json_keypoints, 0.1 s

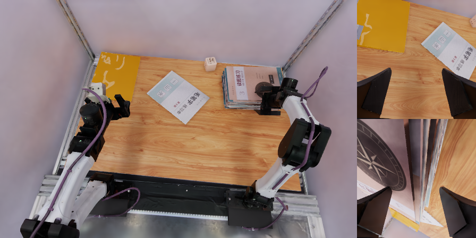R 470 -367 81, 48 3 -88, -88 -4 -48, 84. L 321 282 227, 94 -3 -33, 5 -97 22, 84. Camera -42 17 921, 41 1 -91, 7 -100 2
{"right": {"points": [412.0, -369.8, 186.5, 515.3, -364.4, 106.4, 423.9, -368.7, 56.2]}, "left": {"points": [207.6, 285.5, 267.3, 323.1, 231.1, 238.8, 318.1, 332.7, 215.4]}}

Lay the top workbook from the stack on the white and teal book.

{"right": {"points": [408.7, -367.9, 173.5, 511.7, -362.3, 93.0, 420.1, -366.9, 43.2]}, "left": {"points": [207.6, 285.5, 267.4, 323.1, 231.0, 238.9, 318.1, 332.7, 215.5]}}
